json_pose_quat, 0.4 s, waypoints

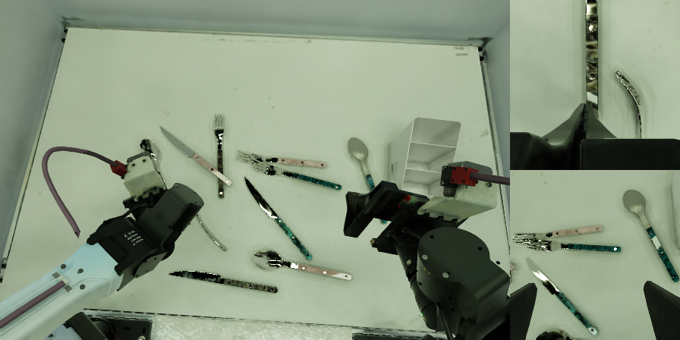R 262 -189 250, 85 7 -52, -8 -96 -26, 89. L 265 202 61, 58 31 -75, 45 -89 -1, 0. Camera 157 -4 749, 28 2 -96, 6 -100 -1
{"right": {"position": [0.262, -0.189, 0.250], "rotation": [0.095, -0.865, 0.102, -0.482], "gripper": 0.089}, "left": {"position": [0.265, 0.202, 0.061], "rotation": [0.087, -0.911, -0.216, -0.340], "gripper": 0.000}}

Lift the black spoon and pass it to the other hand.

{"left": {"position": [0.278, 0.202, 0.047], "rotation": [0.081, -0.909, -0.218, -0.346], "gripper": 0.024}}
